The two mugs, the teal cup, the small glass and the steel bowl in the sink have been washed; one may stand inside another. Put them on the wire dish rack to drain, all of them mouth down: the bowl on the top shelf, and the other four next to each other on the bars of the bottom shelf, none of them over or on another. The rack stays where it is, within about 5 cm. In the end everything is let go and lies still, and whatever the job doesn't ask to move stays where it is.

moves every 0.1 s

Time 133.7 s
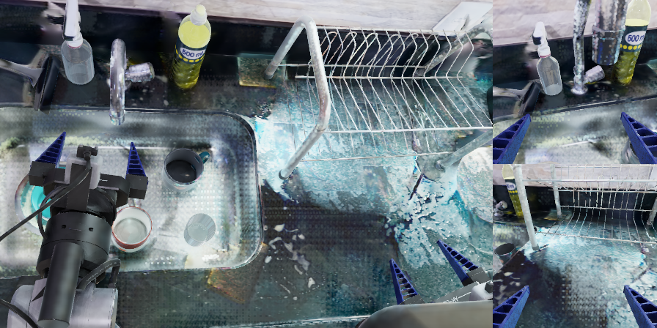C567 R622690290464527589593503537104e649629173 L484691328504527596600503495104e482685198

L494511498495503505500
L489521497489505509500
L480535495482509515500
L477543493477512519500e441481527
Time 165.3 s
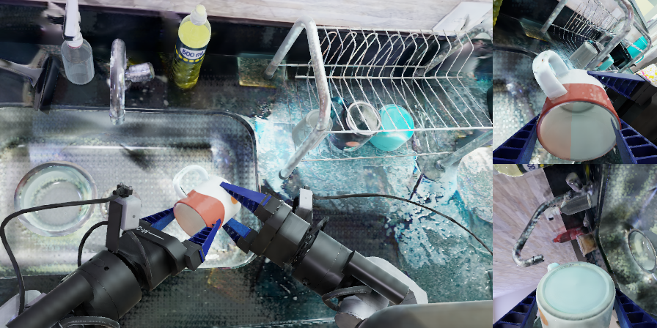C567 R532693309421513560493595470073e644676230 L526690300568525569565435460077e437654203

R500500500501500500490 L500500499500500500527
R500500500500500500492 L500500499500500500527
R500499500500500500492 L490498490500500500519
R500497501501500500492 L479496481
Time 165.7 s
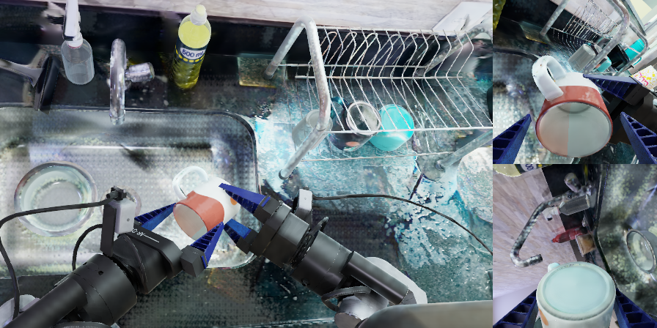C567 R533694309421513560493595470073e645675229 L524688298568524570564435460103e435650202

R514497502506502495490 L467513486495498507473
R529497502511504490490 L460529495491495511473
R549499502515507482490 L459540510489491516461
R561498502519509477490 L461550520486488519474
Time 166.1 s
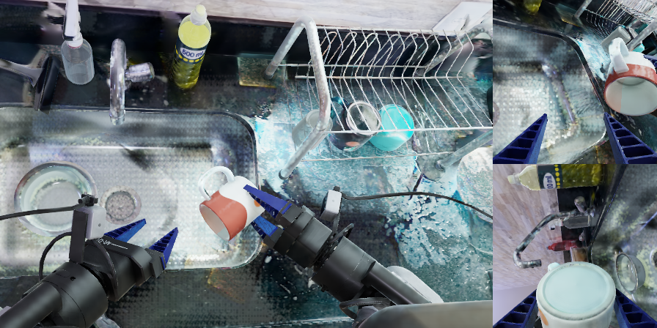C567 R547693311428515568511599490073e649672220 L509701297556545570578443475060e436648198

R568498503520510474490 L463549528487485521485
R569498503519511473490 L466549530487485523500
R570496504517511471490 L471546529487485523500
R570496504515512470490 L473546527486485524500
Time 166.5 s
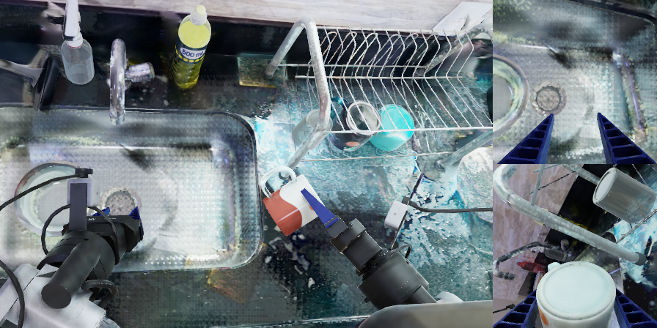C567 R576692314447519583550586513073e653664203 L493722308519573565595470505051e451670206

R569494508513513470490 L475544524486485526500
R569494511512514471490 L476541523486485528500
R569491514510515470490 L481535518486487526500
R569492515508517470490 L483530515487489524500
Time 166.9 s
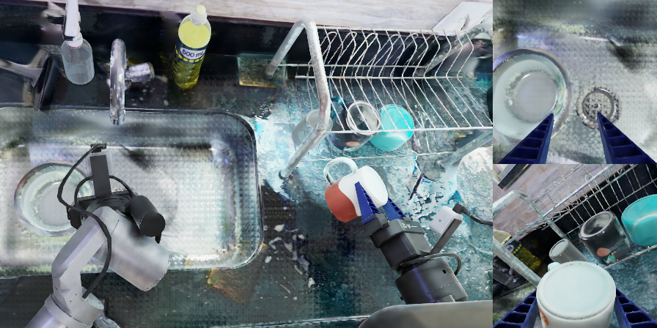C567 R605689320474520595584552512073e647662192 L483737316476585548595511528051e465680229

R566489515507518471490 L487521509491492518500
R565490515505520472490 L491514505493495513500e525503522
R557490515503520475490 L494508502496497507500e515502510
R551494515501519478490 L499503500
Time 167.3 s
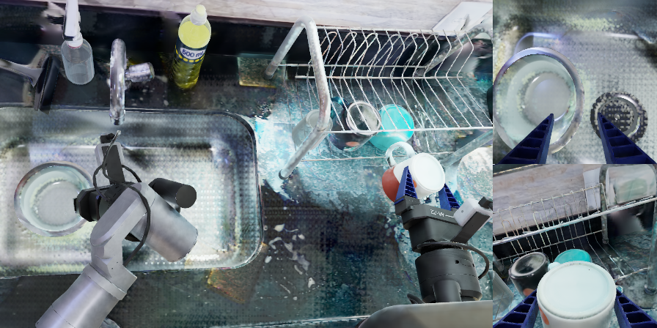C567 R630686326509516598598514488073e636671192 L480742319461584539591527533051e473681239

R537497512500514484490 L498501499
R526498509500510489490
R513499505500505495490
R504500502
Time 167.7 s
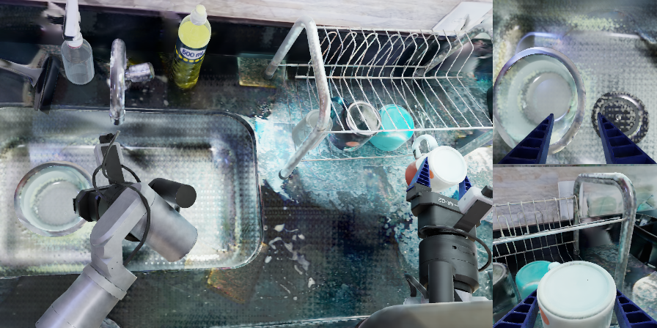C567 R639685330523513596597502477073e630677197 L480742318461584539590527533051e473681239

hold
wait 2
R505499507500502499490 L500499496497506500500
R509498515501503498490 L499497493493512500500
R510497521502503498490 L497496488489520501500
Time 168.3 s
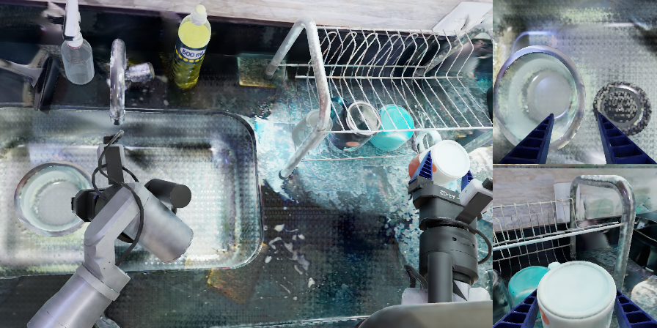C567 R641684334526512596597501474073e630679202 L480742316466587537594529518051e470680238

R512499523501504499490 L497495486486525500500
R512500526501504499490e505508530 L494503489487523499500
R512500527502504499490e505507531 L492510495490519499500
R510501527501503499490 L492518502495510500500
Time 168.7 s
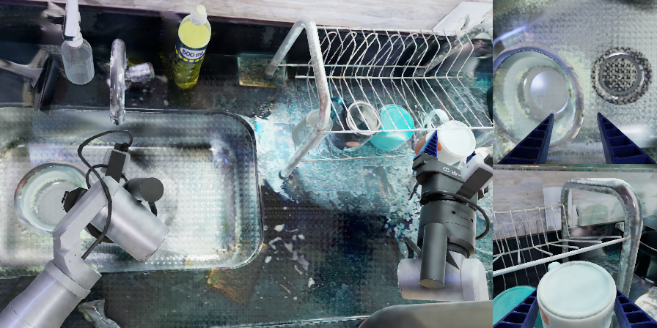C567 R646684345531510594595500468073e630682213 L479744312478593530595528484051e462676238

R509502526501503499490 L492521507
R508503523501504499490 L495520505
R506505520501503500490 L497515504
R503508518500502501490e501501519 L499508503500500500463
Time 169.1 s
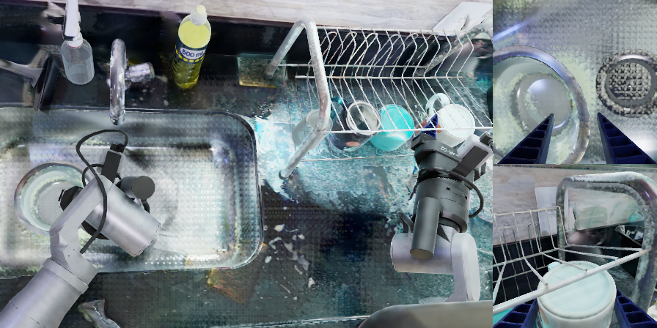C567 R648686354536509593593500464073e627684223 L477751314478593530595528483044e463676239

R503509516500502501490e502500518 L500503501500500500463
R499514514499502500490 L500500501500500500463
R498518511499502501490 L500500501500500500481
R496518507 L501485501500502500491
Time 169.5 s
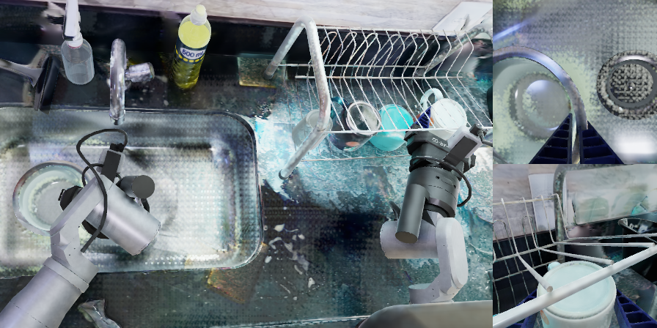C567 R649691358538510592592501461073e626685228 L476752315478593530595528484009e463676239

R498516504e502499504 L502471501500503501491
R499509501500500501515e508497502 L510461509505514509491
R499504500499500500515 L519461512507525515491
R493498489500500500510 L527467511507529518491
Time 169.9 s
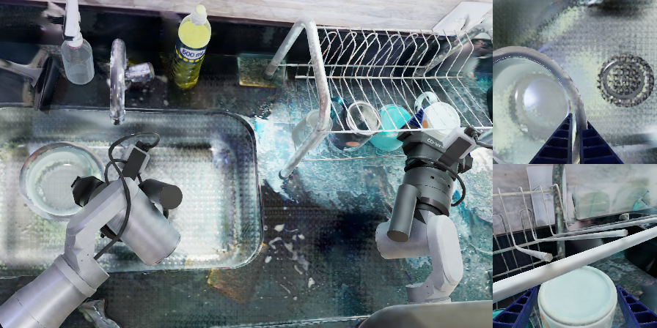C567 R648694359539510592592502461086e627684228 L481737317472587541582544463009e461674242

R488496478 L525472512509528519491
R475494467501495506494e509495464 L527476511509528520491
R465491461502491511494e515490454 L525476510509528521491
R454490464503484518488 L526475510510527521491
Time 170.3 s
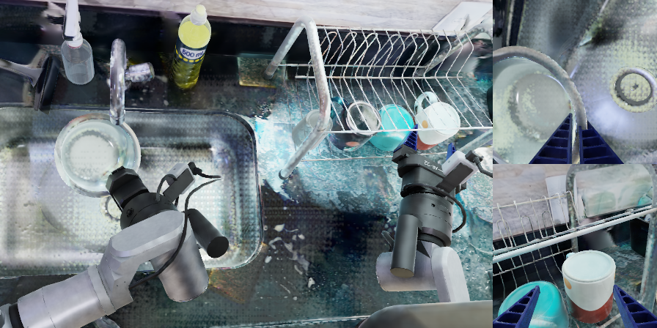C567 R637690346528511595594514470079e631682215 L492726323469571563545570444009e461672246

R446489469505479526491 L526475510511527521491
R447487472504478528487 L527475509512526521491e500499502
R449487474502479528491 L527475508514525521491e499499500
R450485475501481529488 L528476505514524520491
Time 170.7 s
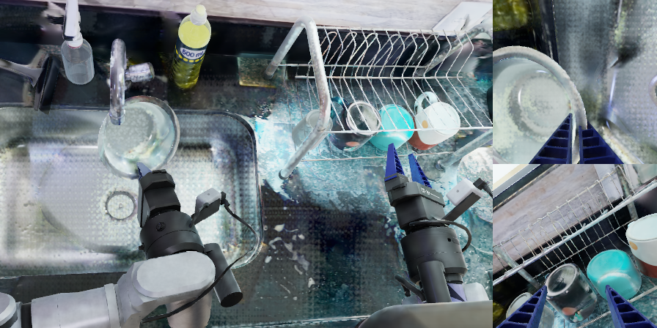C567 R615684334492512599584554501063e643672202 L502715327477548584498587450009e461671248

R450485476499481530492 L527475506514524521491
R452484476498482530489 L526473505515523521491
R453484476497483530492 L526473503516522520491
R453484476495483530494 L526472500517522520491e491491502
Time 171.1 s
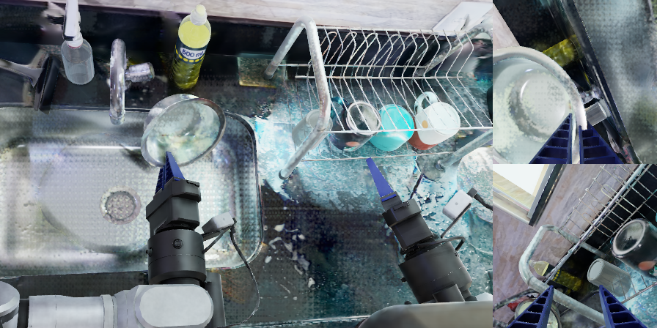C567 R594676324462505592548586516050e652663199 L514703330497523597457588478009e458667251

R454484477493483530500 L527470498518522521491e489490502
R454484477492484530500 L529470492519521521491
R455483478492484530500 L532469488520521520491
R460486482492486527500 L532472484519518518491
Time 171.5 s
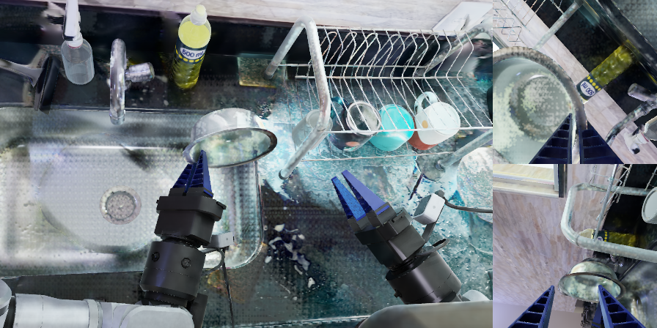C567 R576668314441493581503599510049e657659204 L527690326524499597432571518009e455662253

R465489486491487524500 L531473483518516517491
R468490490491488521500 L524481486513512513491
R469490492492489519500 L516486490510508509491
R475492495494491515500 L509493494505504504491
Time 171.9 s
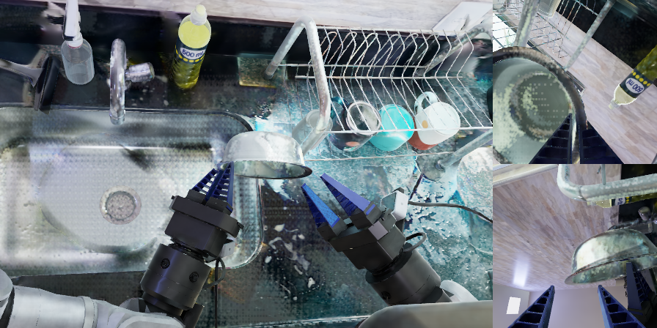C567 R563663309432484571472596495049e658661212 L537683321540489591425553540009e454660256

R481494497495493512500 L502498499
R490498498496497506500 Le498503495
R497501499 Le498503495
L498499501
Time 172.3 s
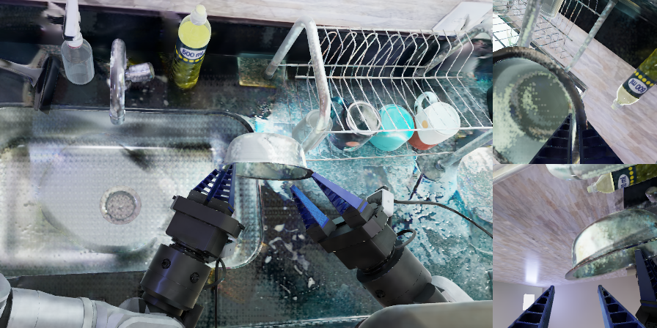C567 R559661309430481569466593490049e658663215 L537683321541488591425553540009e454660255

R500502500
R500502500
R500502500
hold
hold
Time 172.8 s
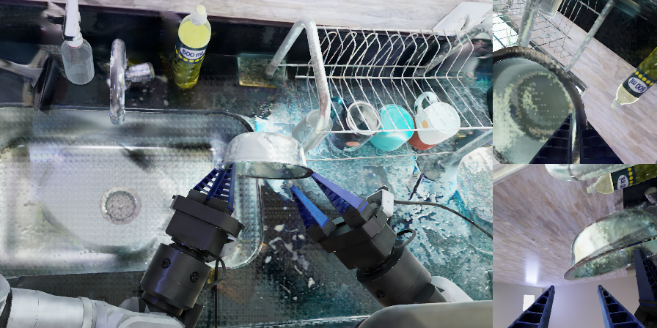C567 R559662309430482569466593490049e657663215 L537682321541488591425552540009e454660255

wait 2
R498499506500499501500
R495498513499498502500
R489495517
R485495518
